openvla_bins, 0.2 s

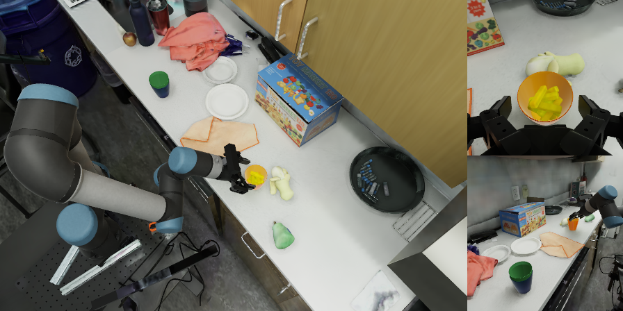R 56 65 1121, 73 19 66, 17 88 -44, 85. Camera 1120, 0 -45 -89

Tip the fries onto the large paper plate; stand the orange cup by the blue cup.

131 131 136 130 141 121 255
